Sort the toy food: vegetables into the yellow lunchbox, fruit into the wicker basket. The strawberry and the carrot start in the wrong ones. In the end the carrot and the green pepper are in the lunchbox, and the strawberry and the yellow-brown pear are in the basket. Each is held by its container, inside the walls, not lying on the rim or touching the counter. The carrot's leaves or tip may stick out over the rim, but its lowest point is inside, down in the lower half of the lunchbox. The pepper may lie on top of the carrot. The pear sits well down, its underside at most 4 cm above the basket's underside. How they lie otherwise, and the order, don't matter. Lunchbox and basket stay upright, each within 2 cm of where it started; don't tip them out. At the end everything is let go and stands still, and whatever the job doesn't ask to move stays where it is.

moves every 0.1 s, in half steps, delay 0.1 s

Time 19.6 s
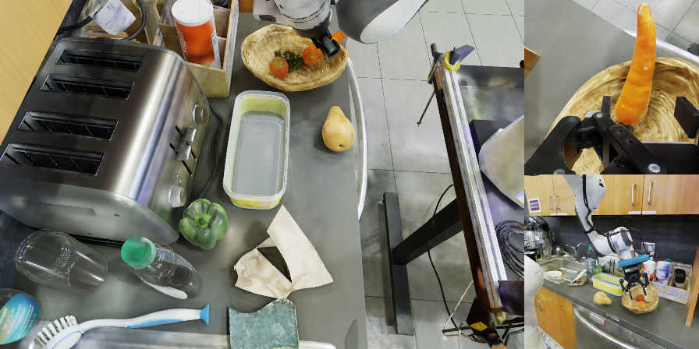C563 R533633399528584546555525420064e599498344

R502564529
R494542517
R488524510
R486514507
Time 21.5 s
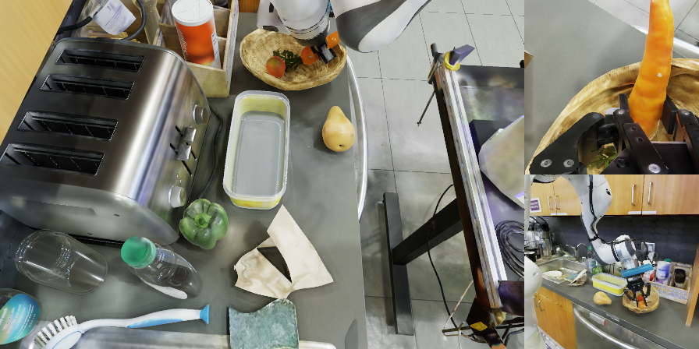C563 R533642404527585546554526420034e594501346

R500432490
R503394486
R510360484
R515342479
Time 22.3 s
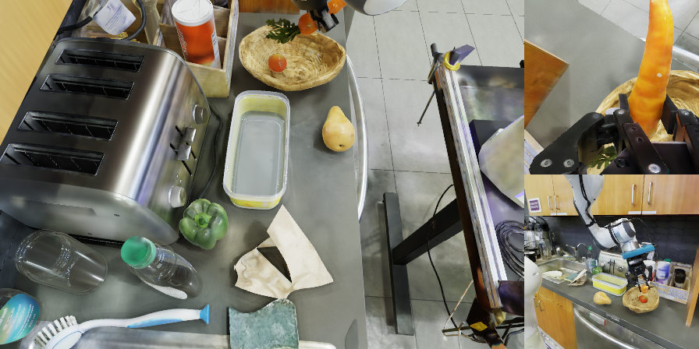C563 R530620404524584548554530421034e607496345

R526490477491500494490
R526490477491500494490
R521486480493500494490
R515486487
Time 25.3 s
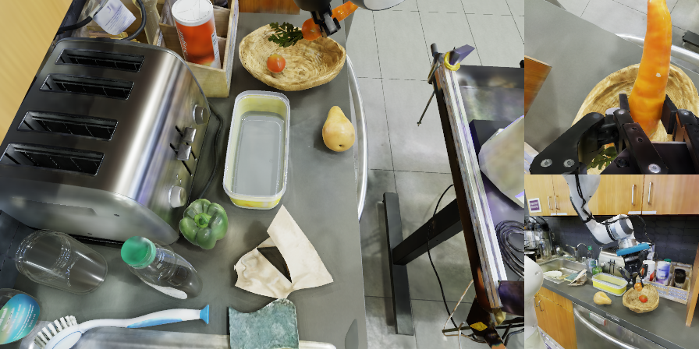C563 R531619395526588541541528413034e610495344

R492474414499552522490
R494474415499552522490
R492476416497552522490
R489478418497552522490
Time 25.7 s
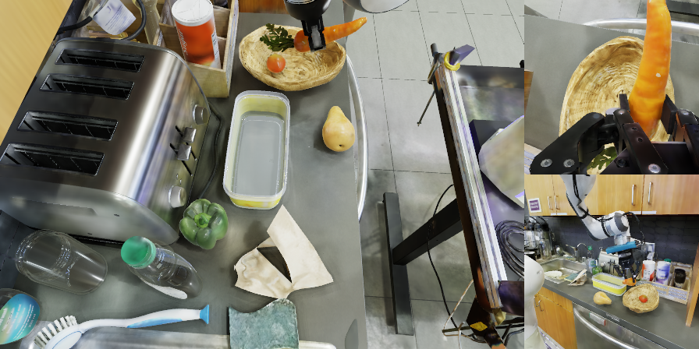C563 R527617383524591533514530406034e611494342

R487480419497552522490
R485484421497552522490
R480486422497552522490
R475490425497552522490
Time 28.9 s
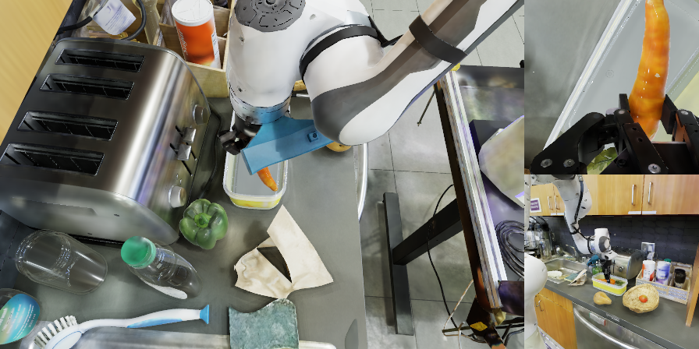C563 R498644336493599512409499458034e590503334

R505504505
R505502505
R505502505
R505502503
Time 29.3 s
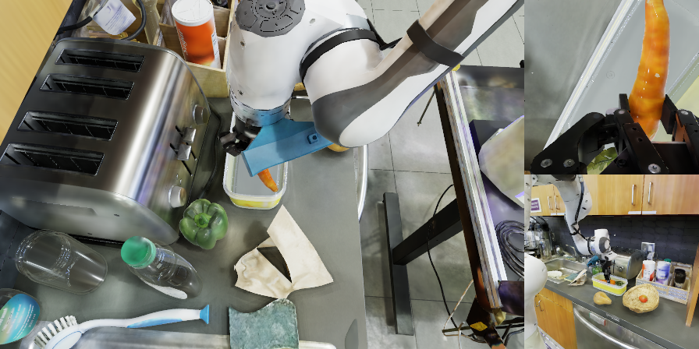C563 R498645337493599513409499458034e589503334

R505502503
R504500501
R504500501
hold
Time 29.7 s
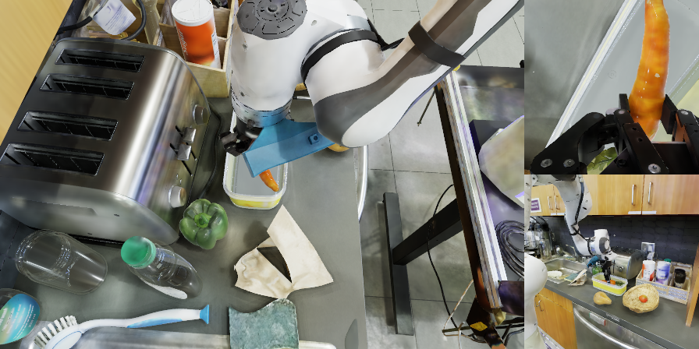C563 R498645337493599513410500457033e589503334

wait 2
R500496500500502500514
R500496500500500500511
R500492500500500500511
R500490500
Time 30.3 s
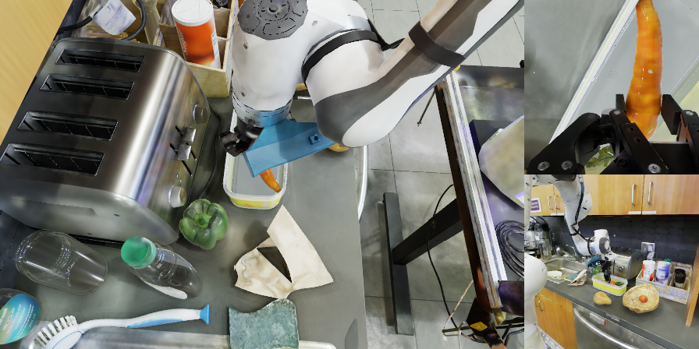C563 R498645337493599514409500458042e590503334

R500458498
R501428494
R506418481502488500500
R511418468502476498500
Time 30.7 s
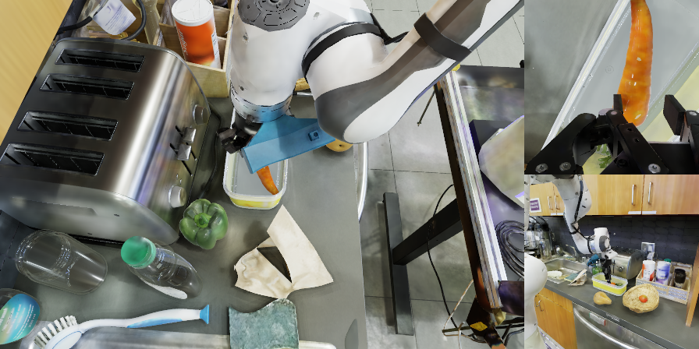C563 R497641337492599513409498458045e592502334

R517438449502462498500
R524458438504452499500
R526474430504444499540
R524482427504442501540
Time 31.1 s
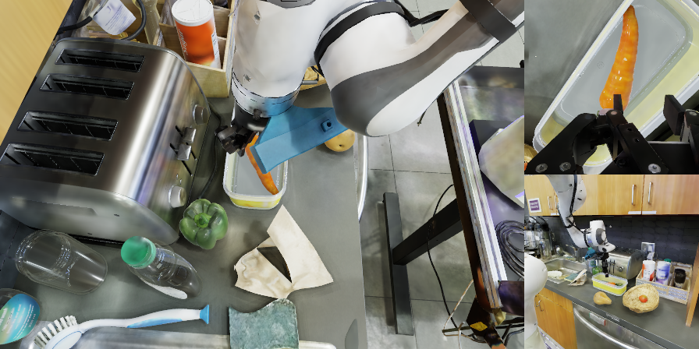C563 R497632331487598513417497444046e598498334

R514484427503440503539
R505484429503440505530
R496484434503440505521
R488486434503440505512
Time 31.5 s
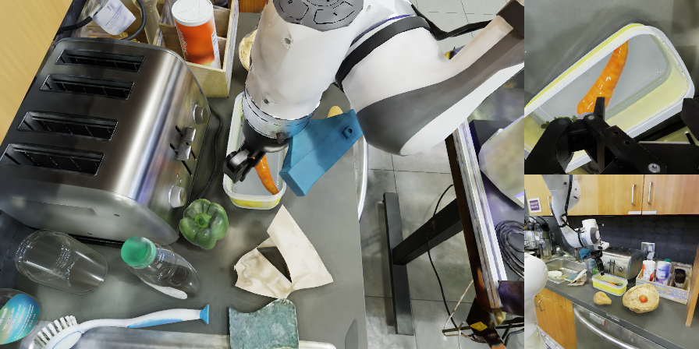C563 R498630319481598510438497421084e601497333

R479486438505440505500
R471486438505440505500
R460488438505440505500
R452490438505438505500
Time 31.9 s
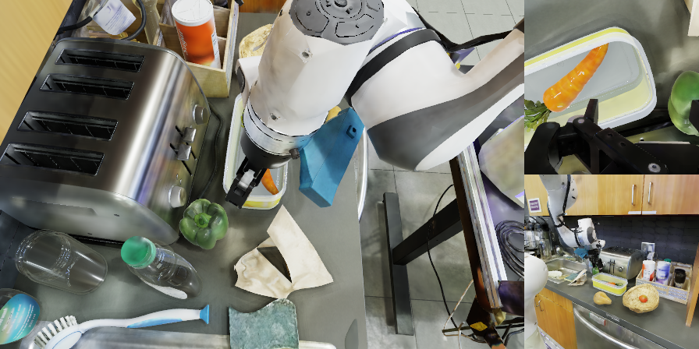C563 R496628312476597507459497409087e602497332

R459496454502456502500
R458500456502460500500
R460502458500462500500
R458502458500462500500
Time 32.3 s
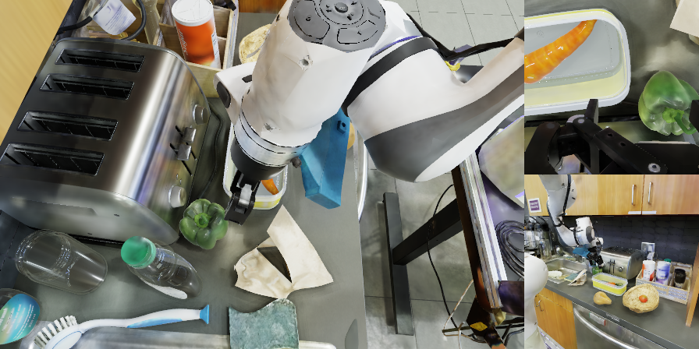C563 R491626305472596504483499401087e600498331

R466504466498472500500
R470506469498476500500
R471506471498480500500
R473504472496480499500
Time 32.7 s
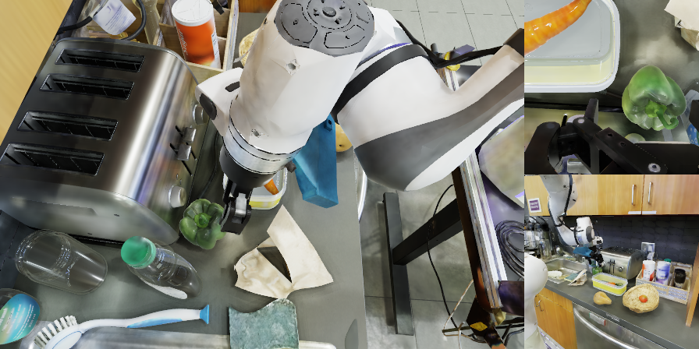C563 R488625302471596502495500400087e598499330

R473504472496480499500
R473504474496480499500
R473504474498480500500
R477504474498482498500
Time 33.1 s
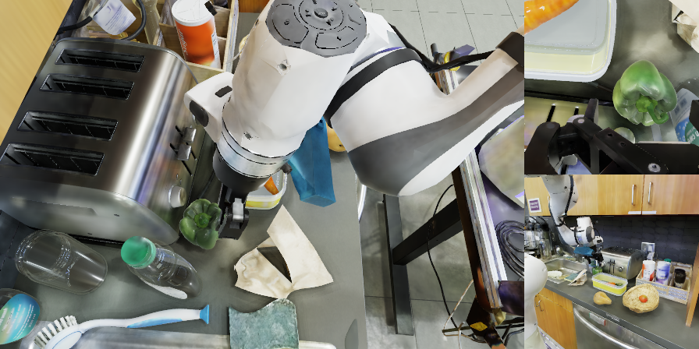C563 R486625300470595499504500400087e596500330

R480506477497488497500
R485506482497492497500
R488506487497494497500
R490506488497496497500
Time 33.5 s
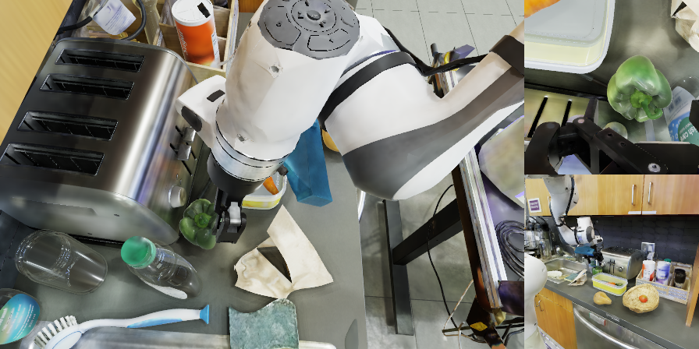C563 R484625299470595498508501400087e595500330

R490506488497496497500
R492506490
R493506492
R497504497
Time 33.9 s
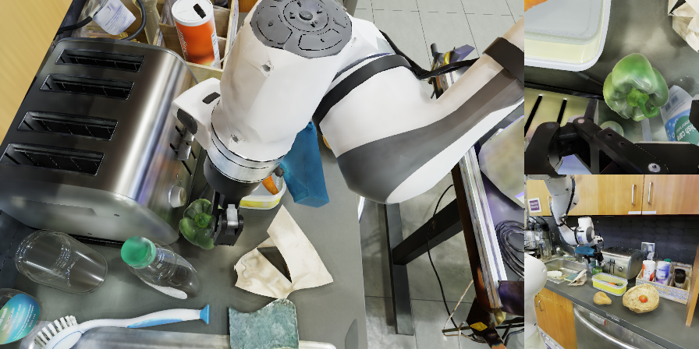C563 R483626297470595496509499400087e594501330

hold
hold
R504498501
R504498501
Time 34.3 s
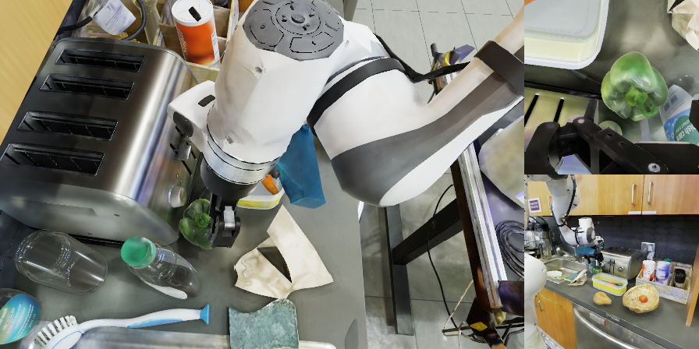C563 R483626297471596496510499400087e593501330

R504498501
R503498503
R503498503
R504496501
R504496501
R502496500
R495506503488512497500
R487516505477522493500
R477538503473524492500
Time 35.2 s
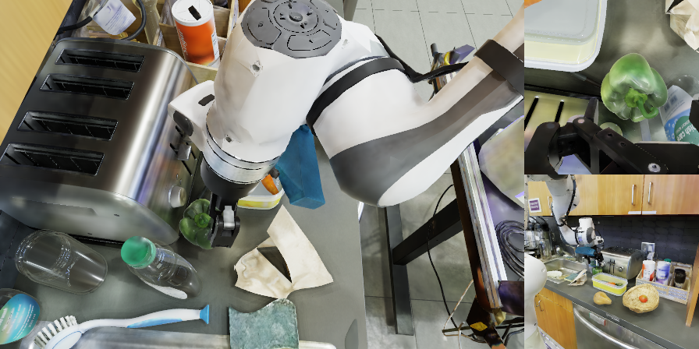C563 R483626297472596493505494400087e592502330

R469556503477522493500
R470556498484514497500
R469558491490508500500
R472552488495504503500
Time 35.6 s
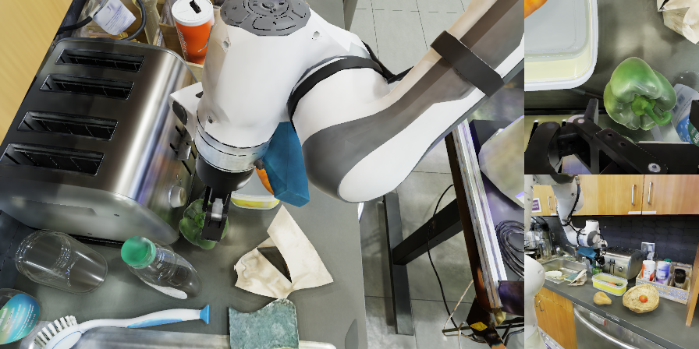C563 R481631298476596487495486401087e589504331

R472548488
R474542490
R475536491
R477532491
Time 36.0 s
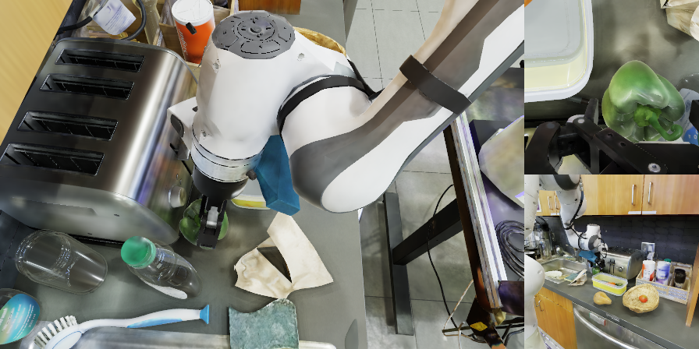C563 R480637297476596486494485401087e584507331

R479530491
R481530492
R481530492
R481526494
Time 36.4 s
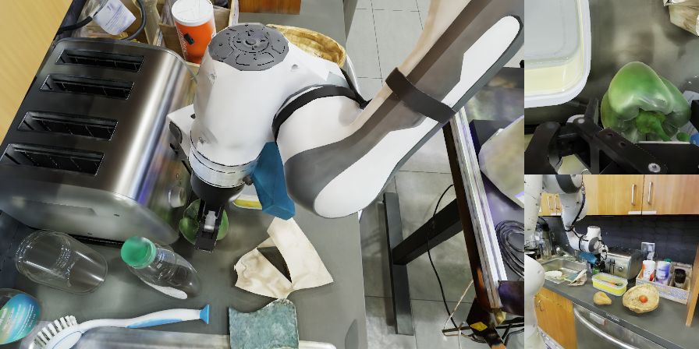C563 R479640297476596486494484401087e582508331

R483520494
R484514497
R486512497501500506500
R486510497501500506500
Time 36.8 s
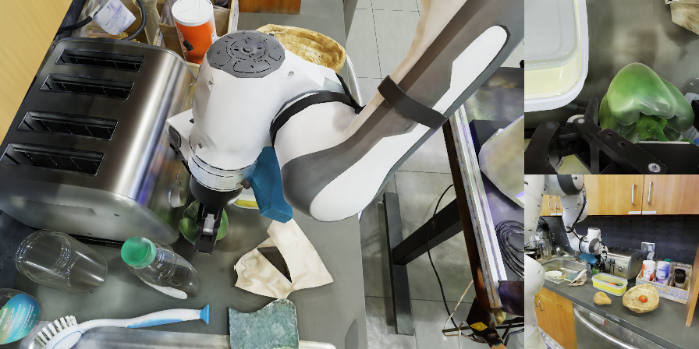C563 R478641296476596486494484402087e581510331

R488510497
R490510498
R494508501
R496504501
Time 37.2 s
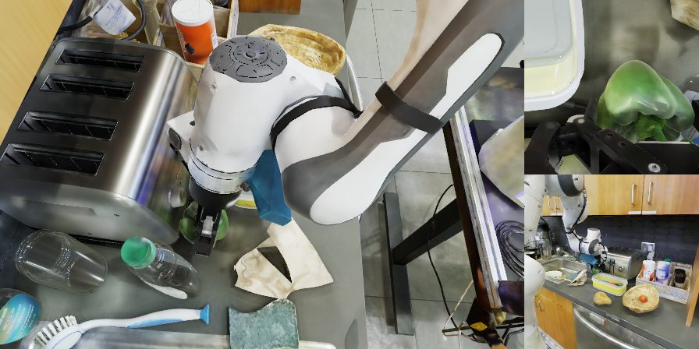C563 R477643296474595485494483402087e580510331

R497500503
hold
hold
hold
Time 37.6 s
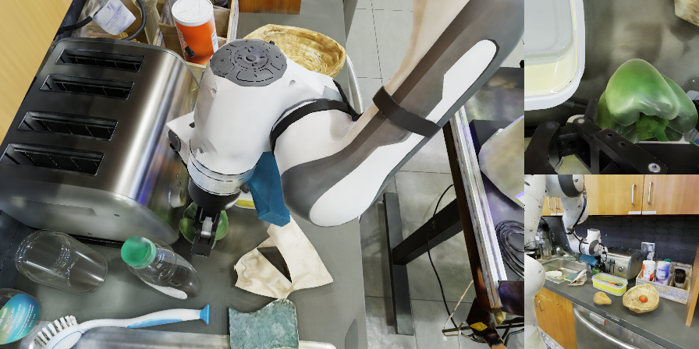C563 R476643296474595486495484401087e579511330

hold
hold
R502500500500502500460
R502500500500500500460
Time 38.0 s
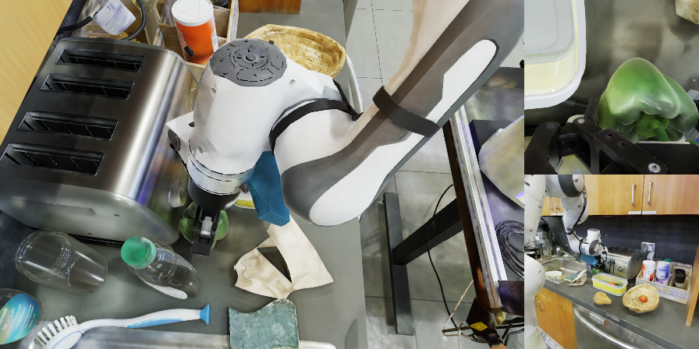C563 R476643296474595486495484401085e579511330

R502500500500500500460
R504502499500500498460
R504502499500500498460
R504502501500500498460
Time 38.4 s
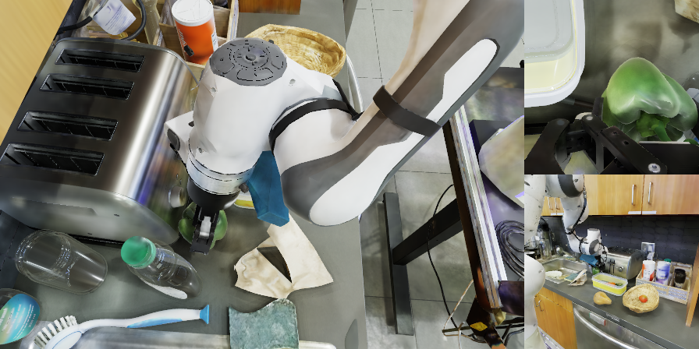C563 R476642296473595486495484401077e579511330

R504502501
R504502501
R504502501
R504502501
R512486501
R518468500
R529442498
R537416498
R545396500
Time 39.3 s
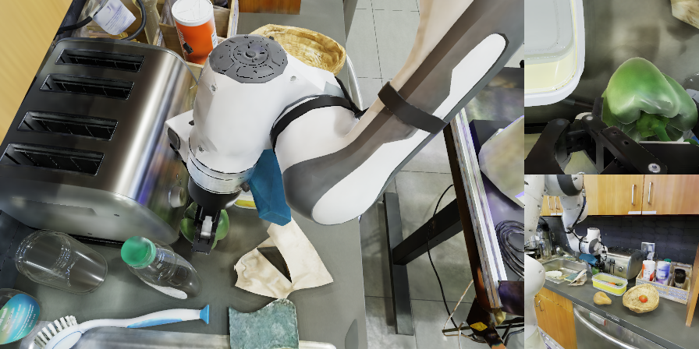C563 R477640296474596486495484401077e581509330

R551386499
R555384500
R556388498
R545418500
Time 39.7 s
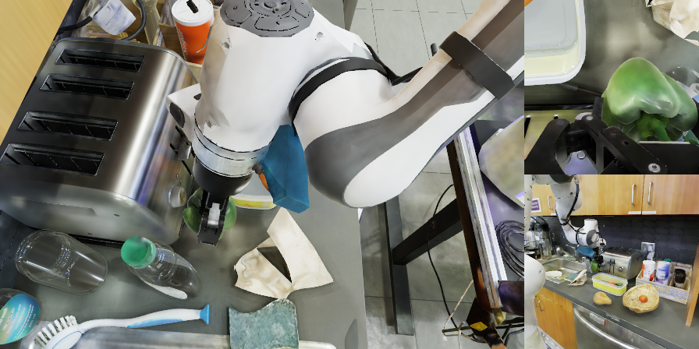C563 R482626296474596487495486401077e591502331

R533448499
R523474499
R515490497
R509492496
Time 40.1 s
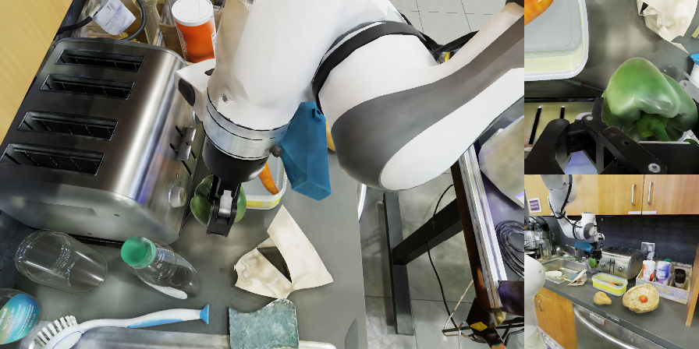C563 R486619296474596488495486401077e599498331

R505490497
R502488498
R500490502
R499496504
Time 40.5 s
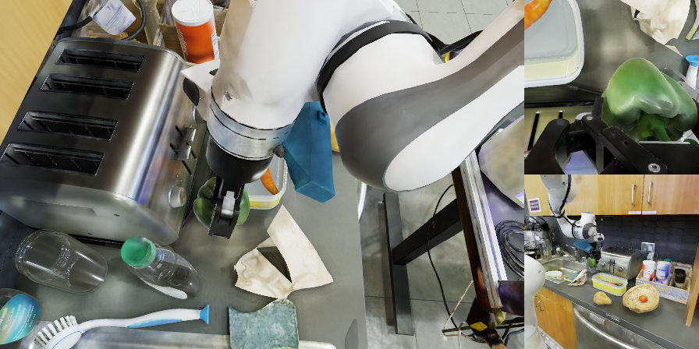C563 R487618295474596486493484402077e600498331

hold
hold
hold
hold
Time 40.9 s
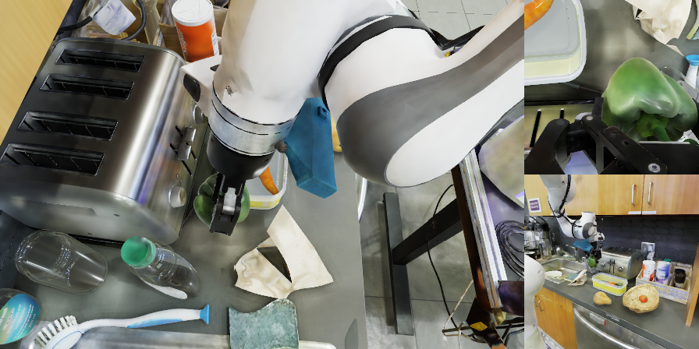C563 R487618296474596486494484401077e600498332

hold
R509488523500488500490
R520474547500478500490
R523470556500476500490
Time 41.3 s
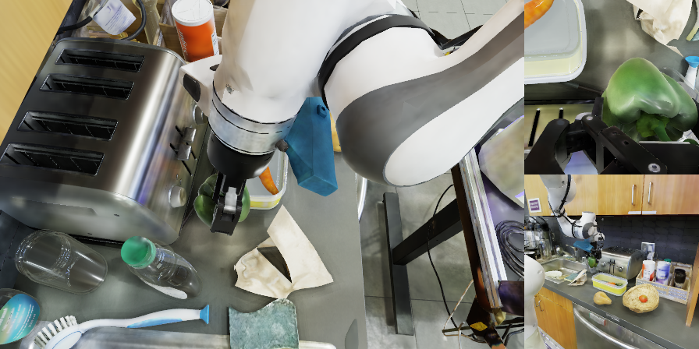C563 R487617297475595484499484401077e602497332

R532468570500470500490
R541474576500466500490
R536482559500472500490
R537502563502470500490
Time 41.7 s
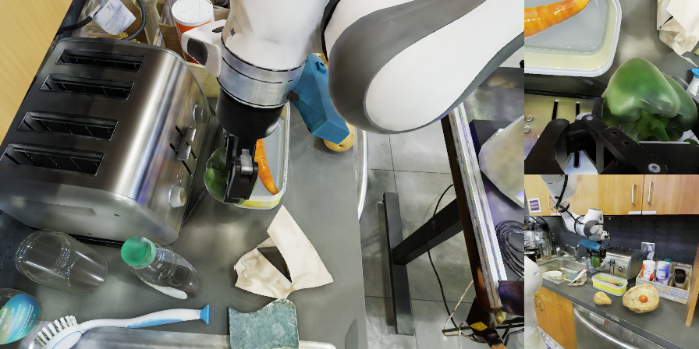C563 R490614306477595481512483402077e606496334

R538518568502468500490
R531522556502472498490
R525540553500478498490
R519556543500482498490
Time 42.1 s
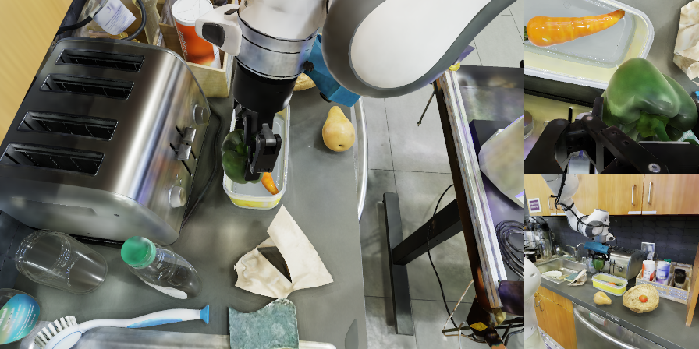C563 R496617316481596478528484405077e608495335

R512546527500488500490
R502558519
R492560510
R486562507
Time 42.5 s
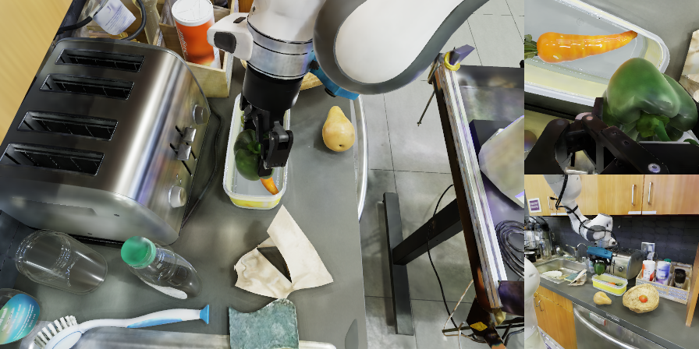C563 R499623319483596476533482407077e607495336

R487550505
R485544503
R484538500
R484534500
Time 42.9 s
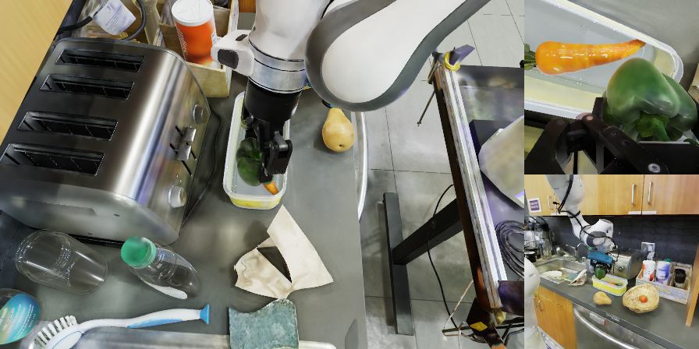C563 R499630320484596476533482407077e602497337

R484532500
R485530501
R485528501
R486528499
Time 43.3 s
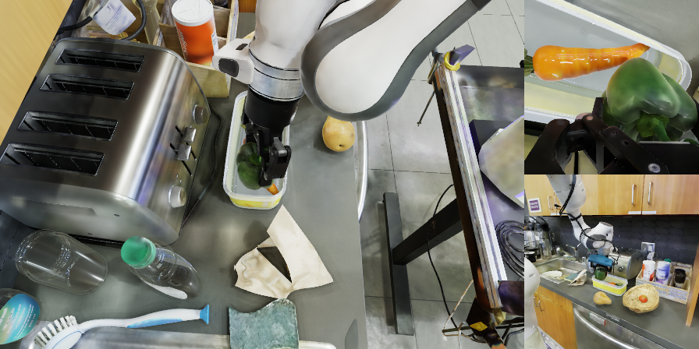C563 R499633320483596476533482407077e599498337

R486526499
R485520501
R485514501
R485510501
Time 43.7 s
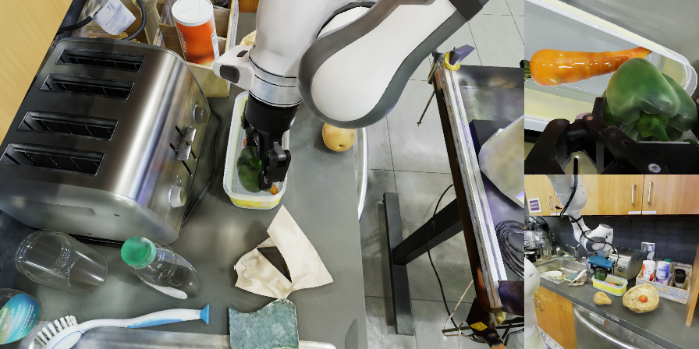C563 R499636320484596476533482407077e597499337

R484508500
R484508500
R486508499
R490506498
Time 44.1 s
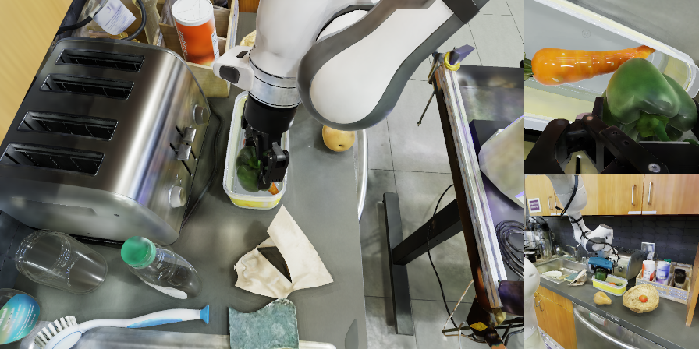C563 R499637320482596477533483407077e597499337

R493502496
R495500497
R496498499
hold
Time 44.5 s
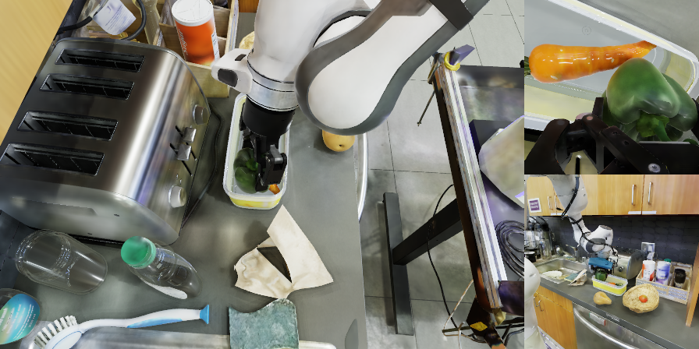C563 R498637320482596477533484407077e596500337

hold
hold
hold
R502498502500502498514
R502498500500502498510
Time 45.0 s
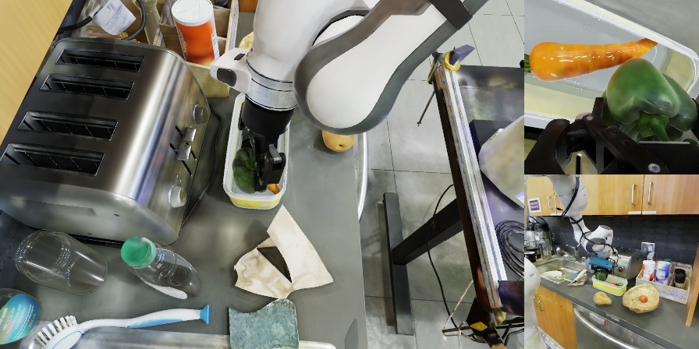C563 R497637320481595477533484407077e596500337

R502494500500500498510
R502492500
R503462505
R506434511
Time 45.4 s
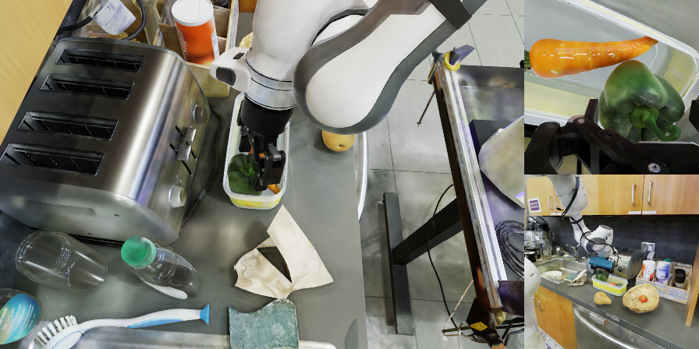C563 R497637320481595477533484407087e596499337

R526424520502490498500
R547426529507478497500
R574450535511464496500
R595474541515452495500
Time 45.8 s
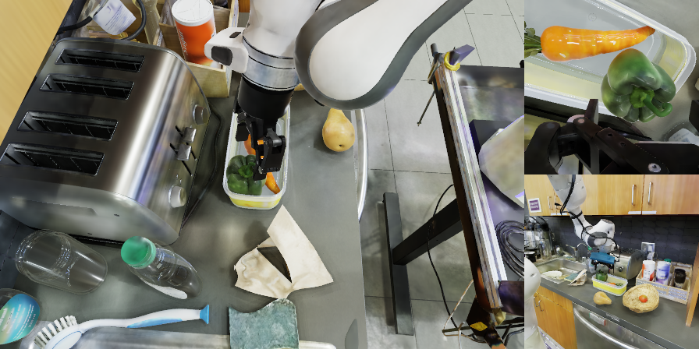C563 R497628321481595476537484409087e602497337

R609494546517446496500
R614502550517444496500
R614502551517444498500
R613502553519444498500
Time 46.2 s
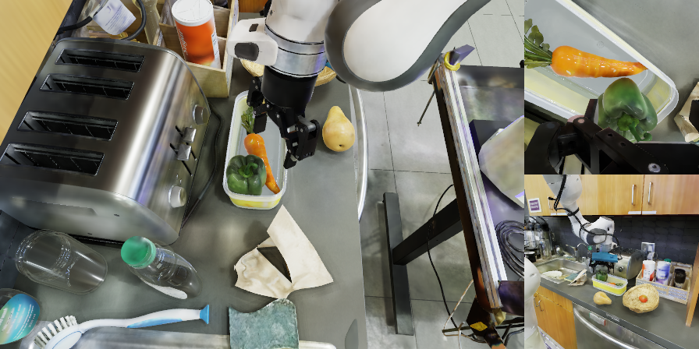C563 R510628326489597478561489421087e610494337

R610500557519442498500
R608500560519442498500
R603500563517442498500
R600500567517444498500
